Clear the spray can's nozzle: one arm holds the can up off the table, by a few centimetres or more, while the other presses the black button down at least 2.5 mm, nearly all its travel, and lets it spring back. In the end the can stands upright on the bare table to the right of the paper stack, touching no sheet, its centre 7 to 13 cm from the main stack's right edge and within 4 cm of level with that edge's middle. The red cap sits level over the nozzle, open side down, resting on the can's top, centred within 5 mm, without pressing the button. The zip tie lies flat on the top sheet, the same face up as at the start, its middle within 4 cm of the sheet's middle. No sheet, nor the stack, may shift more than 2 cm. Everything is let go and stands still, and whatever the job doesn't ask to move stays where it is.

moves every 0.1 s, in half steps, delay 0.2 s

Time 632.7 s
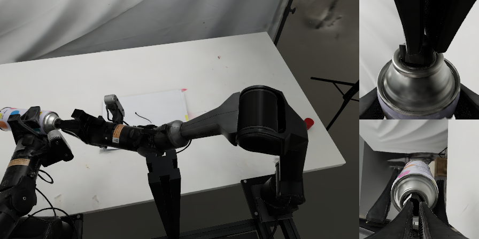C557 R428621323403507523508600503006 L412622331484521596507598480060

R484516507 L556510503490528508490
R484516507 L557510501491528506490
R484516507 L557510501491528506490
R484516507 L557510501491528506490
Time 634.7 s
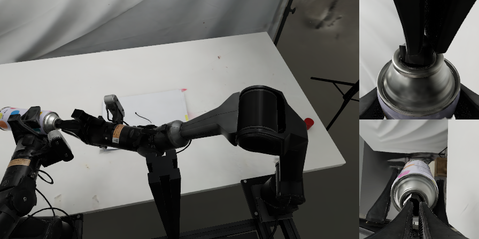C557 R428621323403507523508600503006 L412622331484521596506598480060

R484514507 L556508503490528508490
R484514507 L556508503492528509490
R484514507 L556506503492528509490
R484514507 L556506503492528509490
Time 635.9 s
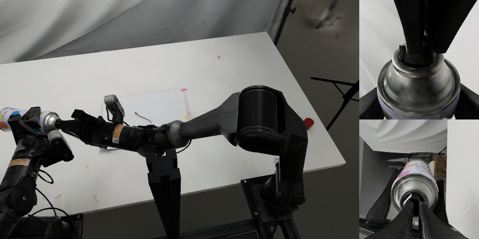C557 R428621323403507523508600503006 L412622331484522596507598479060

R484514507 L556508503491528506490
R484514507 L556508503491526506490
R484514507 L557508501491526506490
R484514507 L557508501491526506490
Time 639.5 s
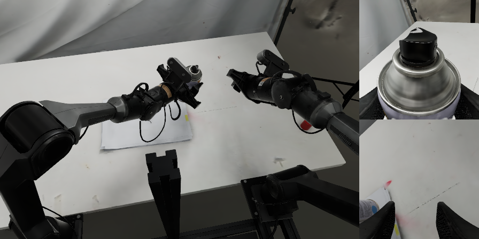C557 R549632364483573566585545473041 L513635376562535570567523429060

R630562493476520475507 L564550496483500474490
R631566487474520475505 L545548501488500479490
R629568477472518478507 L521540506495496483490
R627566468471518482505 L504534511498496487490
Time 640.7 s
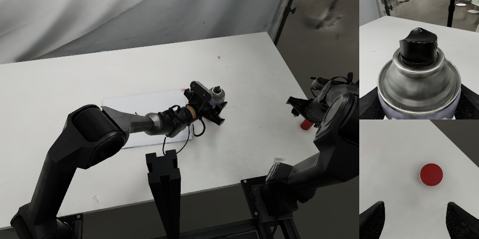C557 R607659352522593530581500441060 L533655373572530563565502424060

R515506505 L480520508494494501490
R509502504 L480520508494494501490
R507500504 L482520507496494501490
R505498503 L485518503496496501490
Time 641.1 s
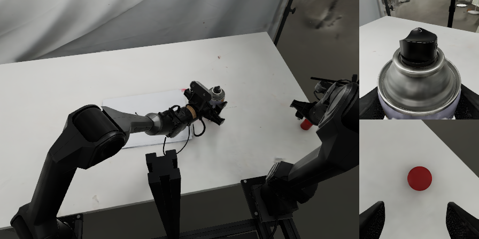C557 R609661351523593530581499442060 L533655373572530563565502424060

R505498503 L487518504496496501490
R505498503 L489518502495498503490
R504500503 L489516502495498503490
L491516502
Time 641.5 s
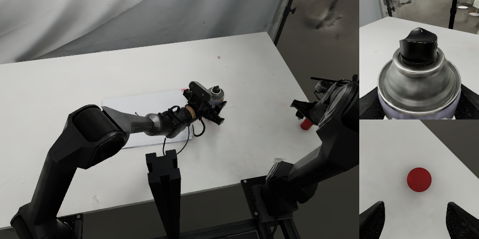C557 R610661352523592530581499441060 L532654373571529564566501425060

L494516501
L494516499
L496514499
L496514497
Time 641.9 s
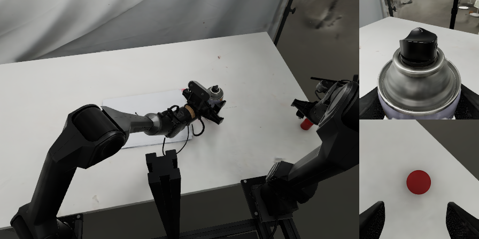C557 R610661352523592531580500440060 L531654374571529564567500426060

L496514497
L496512497
L496512497
L498512498
L498512498
L498510498
L498510498
L498510498
L498510498
L498508498
L498508498
L498508500
L498508498
L498506498
L498506500
L500504500
L500504500
L500504500
R504506503
R507514505
R515530515 L500502500500500500514
R522542523
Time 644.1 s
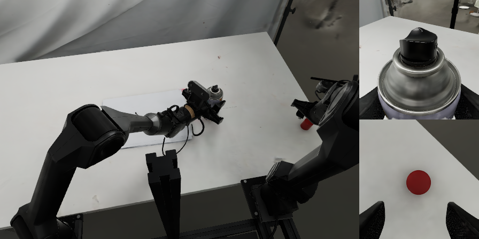C557 R610662352523592531580500440060 L531655374571529564567500426060

R525546527 L500502500500500500533
R527544530 L507470504507500493523
R523534529 L506438499513502488517
R520528524 L496434489513502488508
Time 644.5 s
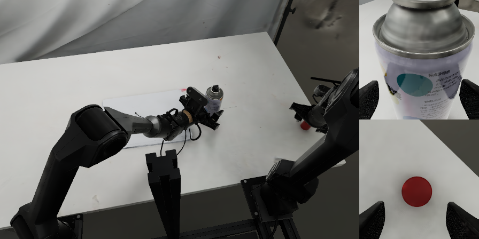C557 R612669354522593529580500440060 L528664372568538562568500426088

R515518519 L476438469512502492500
R511512515 L458444453509502494500
R508502512 L470454466507502495500
R508498510 L470446466507502493500
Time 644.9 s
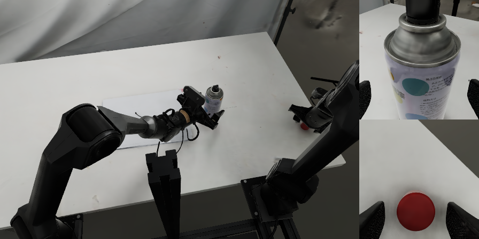C557 R615675357522593530580500440060 L524658368569535563568499426099

R506494509 L465440460507502493500
R507494507 L461440460509502496500
R505494507 L467440463509502496500
R505494507 L472444468509502496500
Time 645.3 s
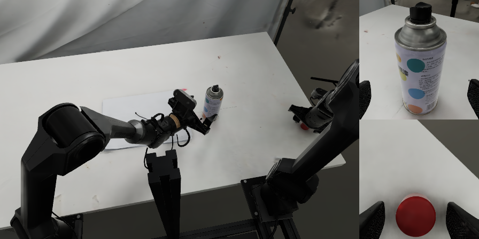C557 R615676357522593530580500440060 L519654362569535563568499426099

R503496505 L477448473507500495500
R503496505 L482452478507500495500
R502498502 L487458483507502495500
L491464486507502495500
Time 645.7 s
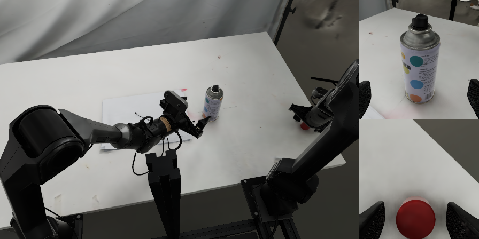C557 R615675358523592531580500440060 L513648357569534563568499427099

L492468488507502497500
L494468489507502497500
L494466489507502497500
L494468489507502497500
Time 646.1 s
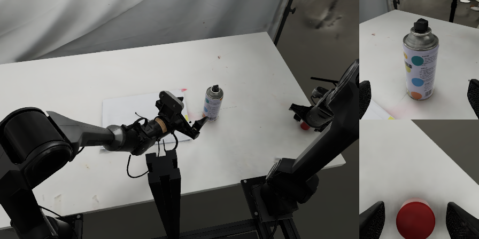C557 R616675358523592531580500440060 L510645355569534564568499427099

L496472489507502497500
L499478494507502497500
L501480496507502497500
L502480498507502497500
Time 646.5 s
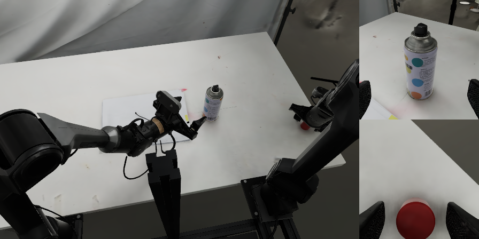C557 R616675358523592531580500440060 L509643353569533564568499427099

L504478499507502497500
L506476499507502497500
L506476499507502497500
L504480499505502497500
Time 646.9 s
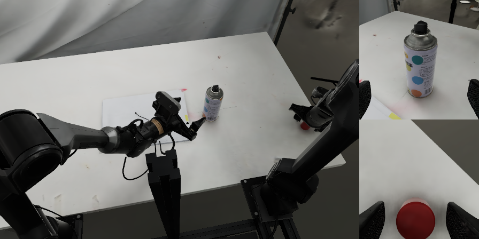C557 R616675358523592531580500440060 L508644353569533564568499427099

L504486501
L504492501
L504496501
L502496500
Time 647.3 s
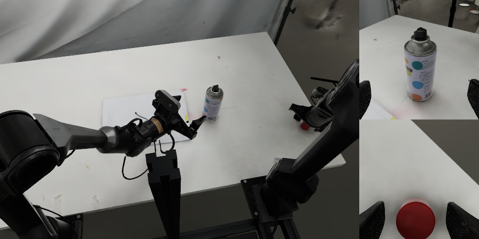C557 R616675358523592531580500440060 L509641353570532564568499427099

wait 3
R500500500500502500460
R500500500500502500460
R500500500500502500460
R498500500500500500469
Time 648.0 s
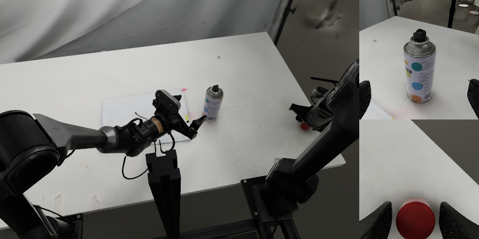C557 R616675358523592531580500440039 L509641353570531564568500426099

R498500500500500500469
R498500500500500500469
R498494500
R498486500
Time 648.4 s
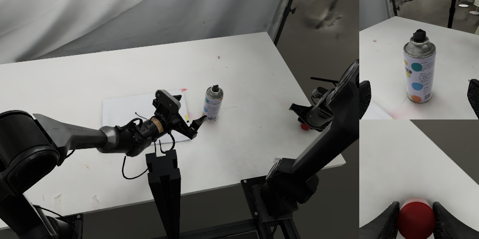C557 R616675358523592531579500439032 L509641353570531564568500426099

R491472506500496500490
R484458511500492500490
R463442523500484500490
R447434530500478500490
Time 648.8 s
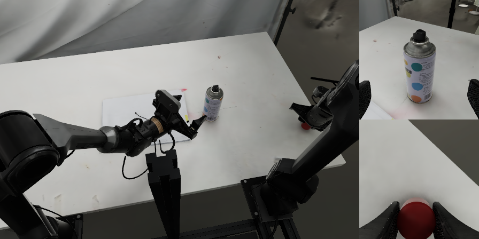C557 R615673358523592531580500440032 L509641353570531564568500426099

R421432539500470500490
R404434542500464502490
R390436539500458502490
R383436534498456502490
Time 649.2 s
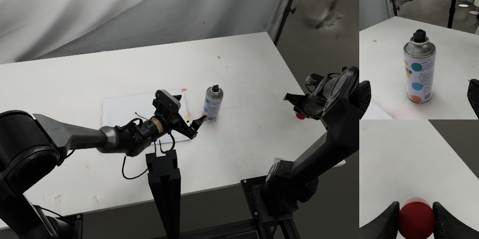C557 R606663364519592534587500451032 L509641353570531564568500426099

R379434523498456500490
R377434514500456502490
R378434500500456502490
R377434492498456500490
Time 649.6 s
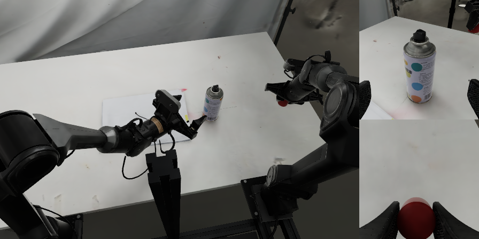C557 R587653370510592538597500475032 L509641353570531564568500426099

R376434479498456500490
R378432470498456502490
R387438461498458500490
R394442459500458500490
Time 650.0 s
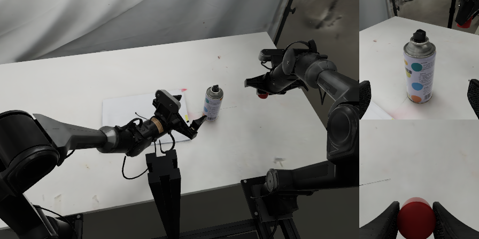C557 R567643370499592539600500501032 L509641353570531564568500426099

R401454464500462500490
R408462469500464500490
R416474479498468500490
R425482487500472500490
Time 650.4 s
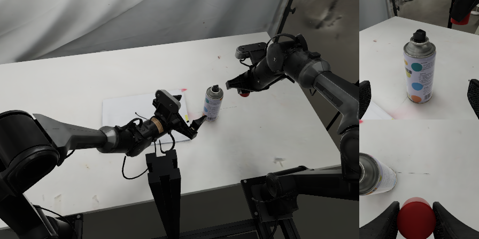C557 R547634364489592537596500527032 L509641353570531564568500426099

R436490493498476500490
R445500497498480500490
R462502498496486497490
R472502498498490500490
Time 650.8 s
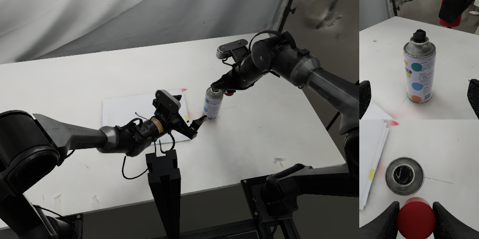C557 R536632363484592537592500540032 L509641353570531564568500426099

R484500499
R492500498
R494500501
R494500501
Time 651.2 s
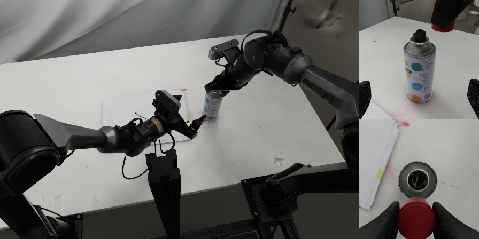C557 R533632363482592535590500544032 L509641353570531564568500426099

R496500501
hold
hold
hold
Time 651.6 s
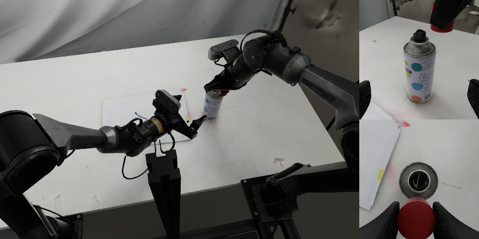C557 R532632363482592535590500544032 L509641353570531564568500426099

hold
hold
R497502505
R493504513
R492506521
